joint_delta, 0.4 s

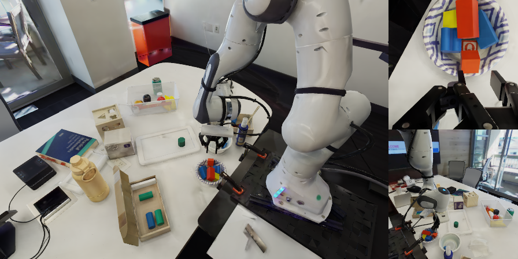R joints -23 30 13 -150 27 169 19, 347 -35 110, -11 24 -96, 85 52 3, 39. Camera 34 516 904, 42 -55 -72, -80 -61 0

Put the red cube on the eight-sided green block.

R485593518534499556480501
